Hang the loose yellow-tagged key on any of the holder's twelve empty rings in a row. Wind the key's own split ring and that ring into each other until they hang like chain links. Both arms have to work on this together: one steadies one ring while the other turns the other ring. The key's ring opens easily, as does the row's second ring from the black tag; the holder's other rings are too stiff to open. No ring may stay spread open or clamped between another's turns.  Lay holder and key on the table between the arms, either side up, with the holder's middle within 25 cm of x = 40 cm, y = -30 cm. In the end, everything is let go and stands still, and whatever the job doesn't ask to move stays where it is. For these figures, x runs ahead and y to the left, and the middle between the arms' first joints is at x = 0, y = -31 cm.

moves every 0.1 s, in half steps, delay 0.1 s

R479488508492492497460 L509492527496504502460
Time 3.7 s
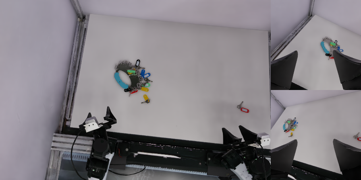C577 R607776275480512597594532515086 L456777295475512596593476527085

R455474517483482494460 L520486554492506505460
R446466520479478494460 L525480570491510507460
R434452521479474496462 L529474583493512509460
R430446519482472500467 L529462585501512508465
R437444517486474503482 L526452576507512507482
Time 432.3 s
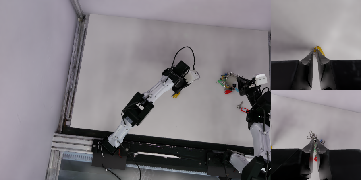C577 R626790338476523594597500525001 L560836330549587497534478408007

L506506497
L504506498
L504506498
L500508498
L496508498
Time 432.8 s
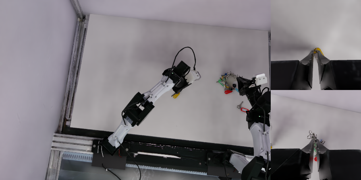C577 R626790338476523594597500525001 L561836331550586498533479408007

L494508497
L494508497
L494508497
L496504498
hold
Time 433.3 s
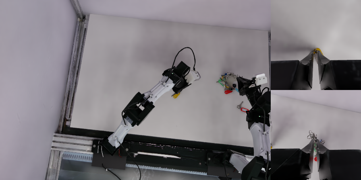C577 R626790338476523594597500525001 L561837330550587498534478408007

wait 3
L498498500
L498496498
L500496498
L500496498
L500496500
L500496500
L500494500
L500496498
L500494498
L500494500500500498493
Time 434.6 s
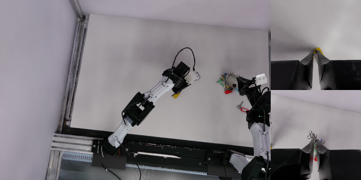C577 R626790338476523594597500525001 L560837330549587498534478409007

L502494500502500498493
L502494500
L502494500
L500494500
L500494500
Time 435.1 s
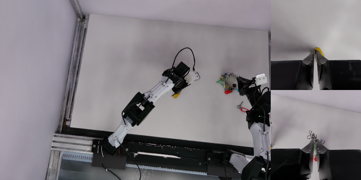C577 R626790338476523594597500525001 L560838330550587498534478409003

L500494500
L500494500
L500496500
L500494500
L500494500
L500496500
L500496500
L500496500
L500496500
L500496500
L500496500
L502496500
L502496502
L502496502
L502496502
L502496502
L502496502
L502496502
L502496502
L502496500
L502496502
L502496502
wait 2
L502496502
L502496502
L500486500502496500497
L498474498502494500497
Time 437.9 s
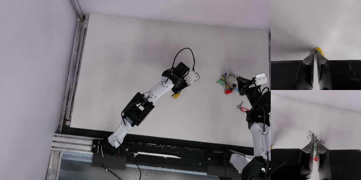C577 R626790338476523594597500525001 L560837330550587498534478409003

L494458497504490502497
L489450495504484504497
R500494498500498500500 L483446492505480506497
R500486498500496500500 L476450486503476508497
R498478498500494500500 L470452481503474508497
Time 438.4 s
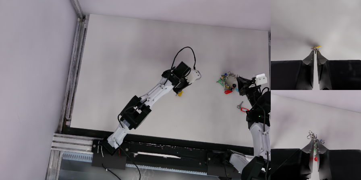C577 R626790338476523594597500525001 L560827329551586504538482409003

R496470498502490500500 L463456476501472510497
R493464495502490500500 L455460469501470512497
R491462493504488500500 L452462467499468514497
R485458490504488500500 L446466461501468514497
R481454488506486499500 L444466460501466514497
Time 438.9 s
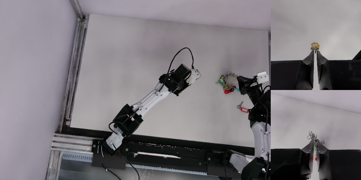C577 R625786338471524593596502530001 L556810324549586516551487415003

R472450485506486499500 L437470456501466514497
R466444481508484499500 L437470454501464514497
R456444478508484499500 L435476452501464514497
R449446475510482499500 L433482451501464514497
R437450474508480499500 L432488449501466514497
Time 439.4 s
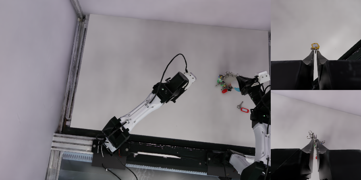C577 R621780336466523591594503534001 L547798316544586527563492423003

R433452473508480499500 L431492451502466516497
R426454469508480499500 L433496453500466516497
R422454468508482499500 L433500455500466516497
R418456464508482501500 L435508456500468516497
R418460464508484501500 L437512458500470516497
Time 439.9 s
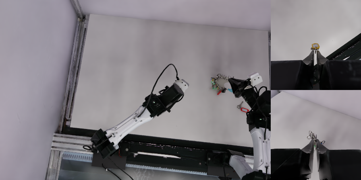C577 R606774331453521586588502548001 L536788303538585536575495434003

R420466466506488501500 L444516466499474514497
R420472466504490504500 L449518473499476514497
R447482477502496504500 L463526488499480514497
R449486477502498504500 L476532499499484514497
R445492476502498504500 L487538507497488514497
